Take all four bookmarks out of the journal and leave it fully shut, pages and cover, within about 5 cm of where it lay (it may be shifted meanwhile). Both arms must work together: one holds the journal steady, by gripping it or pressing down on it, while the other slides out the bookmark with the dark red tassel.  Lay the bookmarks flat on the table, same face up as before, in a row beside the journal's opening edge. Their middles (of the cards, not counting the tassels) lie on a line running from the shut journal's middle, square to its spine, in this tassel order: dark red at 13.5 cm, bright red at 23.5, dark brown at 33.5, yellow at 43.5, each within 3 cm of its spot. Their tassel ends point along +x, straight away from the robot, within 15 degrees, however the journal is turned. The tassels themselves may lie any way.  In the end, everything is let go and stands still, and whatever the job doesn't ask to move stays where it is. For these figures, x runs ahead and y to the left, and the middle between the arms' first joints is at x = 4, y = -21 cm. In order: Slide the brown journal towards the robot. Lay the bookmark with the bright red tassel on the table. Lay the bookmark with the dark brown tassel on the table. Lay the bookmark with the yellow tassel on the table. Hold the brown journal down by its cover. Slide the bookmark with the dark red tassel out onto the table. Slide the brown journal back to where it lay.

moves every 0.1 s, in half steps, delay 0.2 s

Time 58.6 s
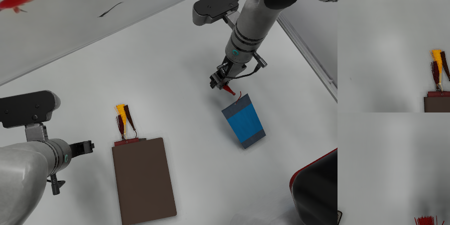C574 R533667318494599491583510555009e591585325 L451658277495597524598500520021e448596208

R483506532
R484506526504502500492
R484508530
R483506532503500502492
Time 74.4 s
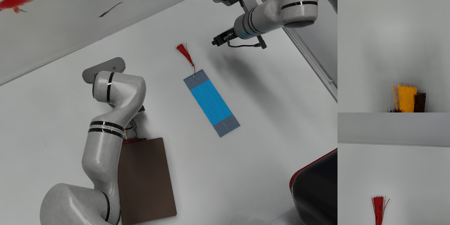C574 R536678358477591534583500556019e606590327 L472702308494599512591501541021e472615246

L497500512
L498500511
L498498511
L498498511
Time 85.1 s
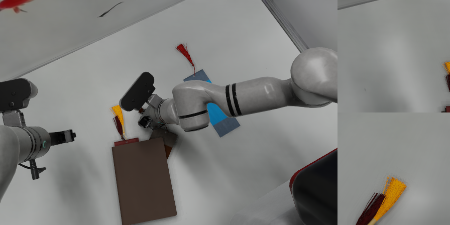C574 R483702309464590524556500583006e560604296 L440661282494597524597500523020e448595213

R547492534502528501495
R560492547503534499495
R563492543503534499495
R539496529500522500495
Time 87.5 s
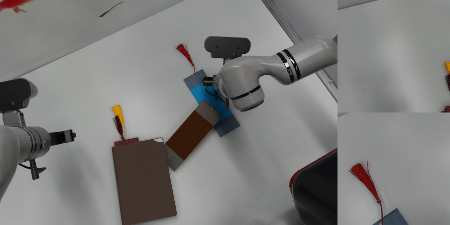C574 R537692332502593537600499496006e582599318 L440661282494597524597500523020e448595213

R495404471468506506495
R489408446472502504495
R487412438477504502495
R492420434479496504495
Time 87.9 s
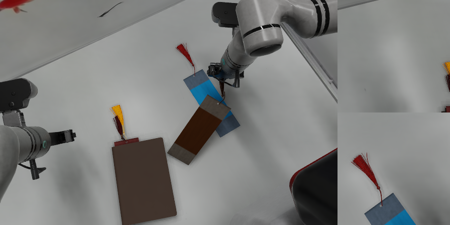C574 R536673325500599513600501494006e587589323 L440661282494597524597500523020e448595213

R498422442479492504495
R521452478487482502495
R538482511493472503495
R551502531499470502495
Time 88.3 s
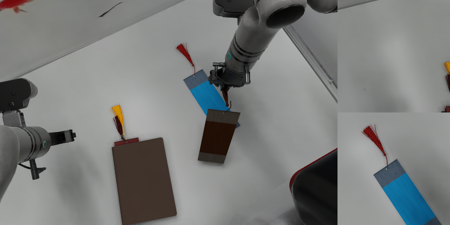C574 R535658313497600498600503504006e589583324 L440661282494597524597500523020e448595213

R552508537501470503495
R552510537501470503495
R552510537499470502495
R542510531499478502495
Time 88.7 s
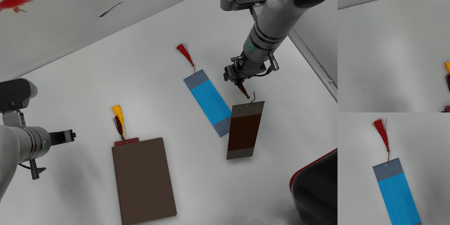C574 R545659319496600496595505530006e599583327 L440661282494597524597500523020e448595213

R532514524500486500495
R526516518502486501495
R525516520502486501495
R518524520500492500495
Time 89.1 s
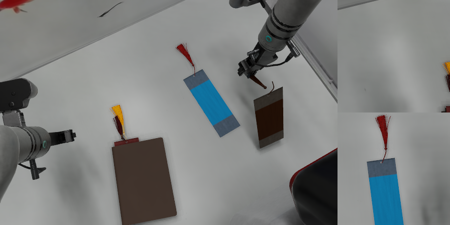C574 R551661323496600494589507545006e606585328 L440661282494597524597500523020e448595213

R508530521
R501534522
R494532525503502499495
R485524535504502500495
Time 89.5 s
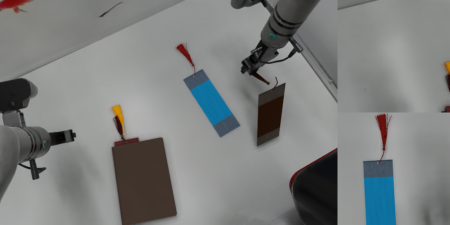C574 R552666327495600493587508549006e608587328 L440661282494597524597500523020e448595213

R479518546506502501495
R486508531
R490508524
R488508530504502500495
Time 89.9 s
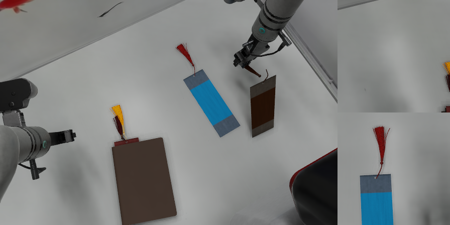C574 R549670334494600496587507549006e605589327 L440661282494597524597500523020e448595213

R487508532506502501495
R493504519
R497504517
R496506518
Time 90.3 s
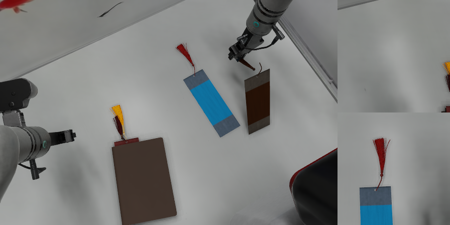C574 R547671339493600497586507550006e602589327 L440661282494597524597500523020e448595213

R495506516
R494504513503502499495
R496504514
R498504515
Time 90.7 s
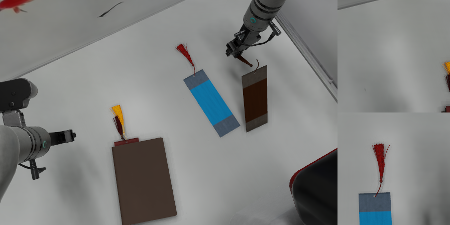C574 R545671342493600498586507550006e600589327 L440661282494597524597500523020e448595213

R497504512504502500495
R497504512
R500504507
R504502505
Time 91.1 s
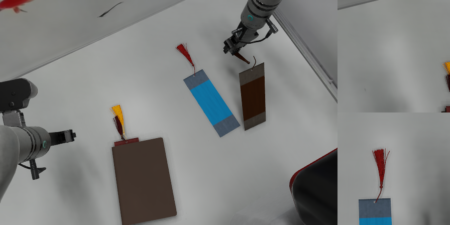C574 R544672344492600499586508550006e599589327 L440661282494597524597500523020e448595213

hold
R503500502
hold
R502502504
R502502504
